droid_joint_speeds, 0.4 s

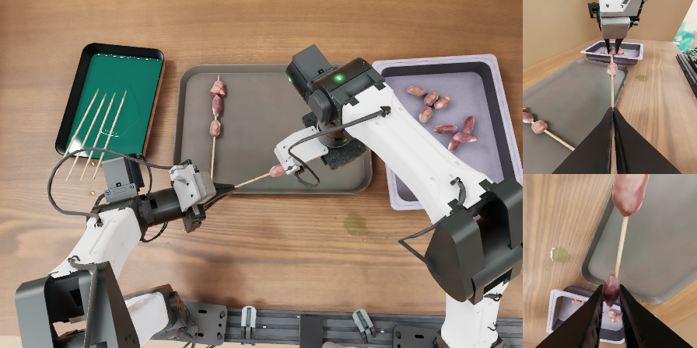R joints 38 119 104 -75 3 -86, 324 -10 121, 3 -4 -100, 83 55 1, 21. L joints 20 77 22 -16 69 71, 236 169 105, 43 -84 -33, -89 -45 0, 3. Camera 32 53 880, 29 7 -95, 11 -99 -4

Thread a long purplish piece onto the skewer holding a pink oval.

[0.16, 0.07, 0.10, -0.03, 0.01, 0.12, 0.89, -0.01, 0.00, 0.00, -0.01, 0.00, 0.02, 1.00]
